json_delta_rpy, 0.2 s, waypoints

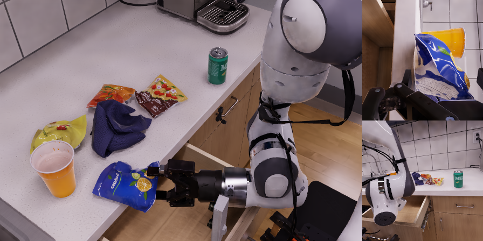R 468 59 228, 83 55 -2, 1 3 100, 87. Camera 93 427 949, 43 -56 -71, -79 -61 0

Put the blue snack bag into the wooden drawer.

{"arm": {"position": {"x": 12.3, "y": 4.8, "z": -4.9}, "rotation": {"roll": 0.4, "pitch": 1.7, "yaw": 0.6}}}
